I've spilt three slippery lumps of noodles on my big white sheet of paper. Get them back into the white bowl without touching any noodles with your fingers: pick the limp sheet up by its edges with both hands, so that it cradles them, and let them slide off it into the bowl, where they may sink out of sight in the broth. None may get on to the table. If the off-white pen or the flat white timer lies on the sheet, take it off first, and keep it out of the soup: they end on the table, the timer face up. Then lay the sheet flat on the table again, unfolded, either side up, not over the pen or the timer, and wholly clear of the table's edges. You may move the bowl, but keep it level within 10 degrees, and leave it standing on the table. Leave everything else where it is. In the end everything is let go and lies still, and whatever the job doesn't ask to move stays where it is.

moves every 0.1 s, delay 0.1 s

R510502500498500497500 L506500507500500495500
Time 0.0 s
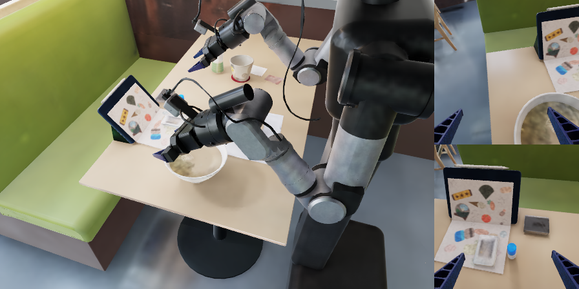C543 R476643514420558512515501599103e583634493 L463642406425555537546502589103e560641362

R519505500497500494500 L512501515499499490500
R532507503495500489500e510495525 L518497528499499485500e459491510
R542509502493500486500e512492533 L525498535499499479500e448486515
R545509504494500485500 L527498536497500479500
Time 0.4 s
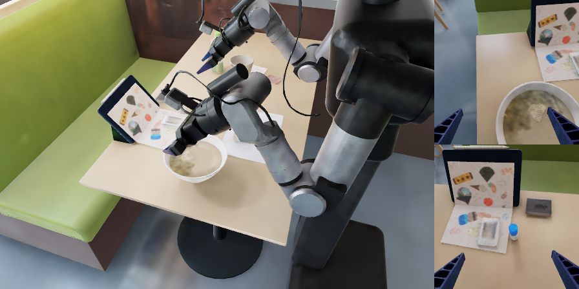C543 R486646514427568507516507599103e585633498 L470643413437570534543494590103e549637364

R545510502493500485500 L528499537498499479500
R545508504494500486500e514491525 L534508530494498477500e421431464
R546508503494500486500e521488533 L539511530494498475500e439440492
R547511504496500489500 L542513529495499485500e468468511
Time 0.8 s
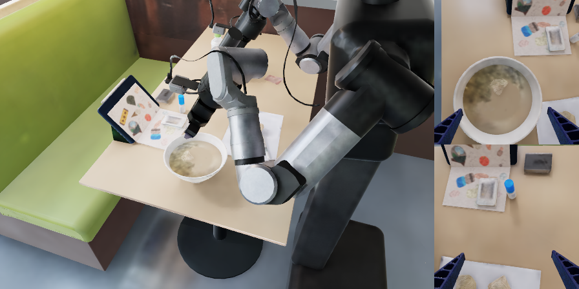C543 R505650514444583498517514597103e590630508 L484644428462586533537482591103e523621357

R547511503497500492500 L542513529498500496500
R547511503497500493500e541492519 L550517529499502498500
R545510503497500494500 L550518526499501498500e497499520
R543510503497500494500 L550519525499501498500e497499522
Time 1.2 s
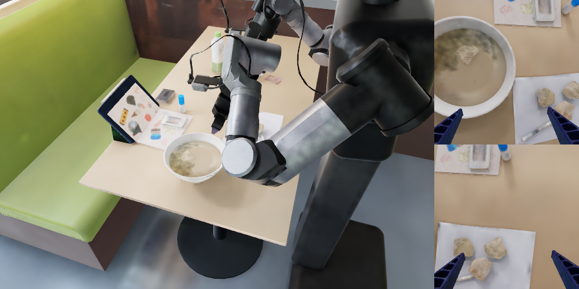C543 R524655515454589493519518597103e604626516 L503651440471591529533481592103e517616364

R543509502498500494500e538490509 L550519525500502498500
R532507502499500495500e533486511 L538514519
R522505502499500496500 L526510511e496495515
R511502501 L511504505e493491507
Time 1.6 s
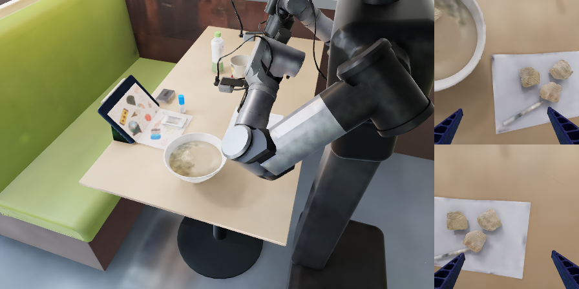C543 R539658515461592490520519596103e617623519 L520658448474592530534480592103e517618372

R504500501e506496503 L502500501
Re504496503
hold
hold
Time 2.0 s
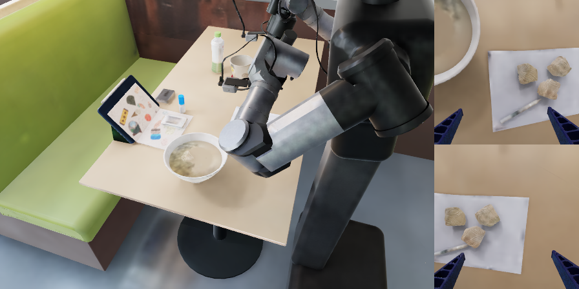C543 R541658515462592489521519596103e619622520 L522658449473592530534480592103e516616374

hold
hold
L504504502498504500460
L508507504497509500460
L514511508496516500460e490485505
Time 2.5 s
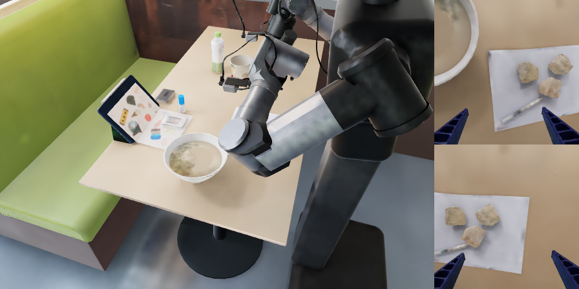C543 R541658515462592489520520596103e619622520 L523659449474592529539482590081e515615374

L518514510495521500460e487481509
L516515510495522502472
L518516510495522501487
L520516511494522500500e495488517
